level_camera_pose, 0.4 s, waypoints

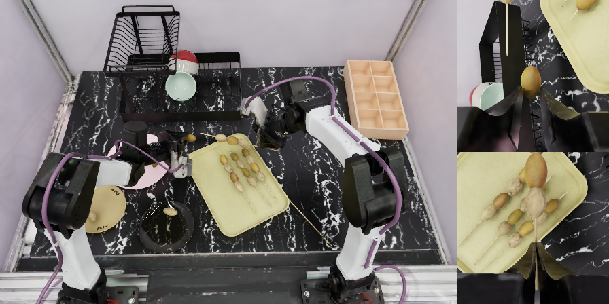R 83 826 539, -65 74 18, 27 -1 96, 1. L -139 865 585, 79 36 49, -9 87 -49, 20. Camera 956, -1 85 53, 100 1 0
R521707385435574518527499596001 L465716396579536549491587451020

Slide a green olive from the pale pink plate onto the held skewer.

R521706385435574518526499596000 L467710398582529550492591460018
